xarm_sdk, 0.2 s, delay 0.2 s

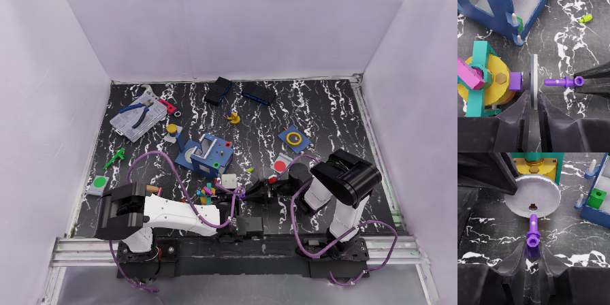R 169 -16 63, -4 99 -11, 100 4 -1, 12. L 142 48 100, 87 3 -50, 4 -100 0, 7. Camera -178 29 962, 50 1 -87, -1 -100 -1
right.set_servo_cartesian([168.6, -16.2, 63.1, -173.0, -83.3, 85.1])
right.set_gripper_position(117)
left.set_servo_cartesian([142.3, 47.6, 100.4, 179.6, -60.2, 2.4])
left.set_gripper_position(66)

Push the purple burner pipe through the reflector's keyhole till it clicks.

right.set_gripper_position(0)
left.set_servo_cartesian([142.5, 49.8, 100.6, 180.8, -60.5, 1.3])
left.set_gripper_position(0)
